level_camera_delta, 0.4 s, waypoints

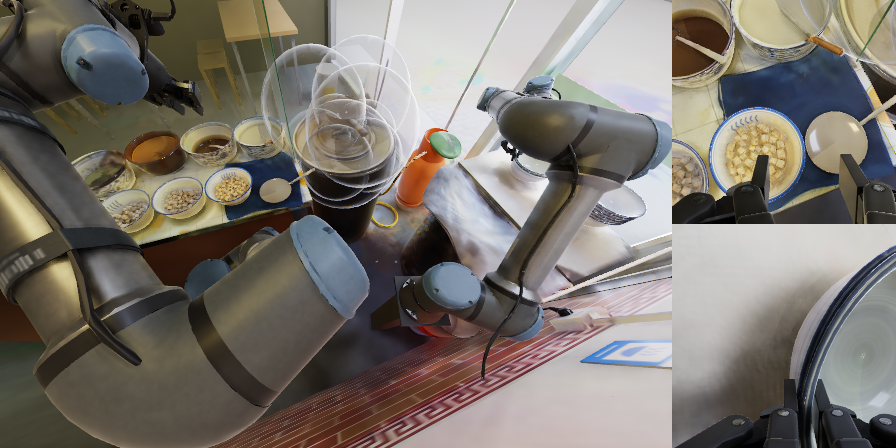R 829 656 742, 35 92 -17, 84 -39 -37, 10. L -364 317 516, 2 87 49, 100 0 -3, 43. Camera 747, 1 86 50, 100 -2 0

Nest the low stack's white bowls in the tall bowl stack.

R500478500500500500490 L500500500500500500499
